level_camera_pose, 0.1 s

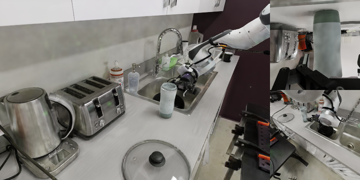R 235 426 798, -62 24 -75, 76 -5 -64, 87. Camera 703, 1 46 89, 100 -2 0
R559607449438524425576495436087

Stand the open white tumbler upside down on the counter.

R556605446437510423577500437088
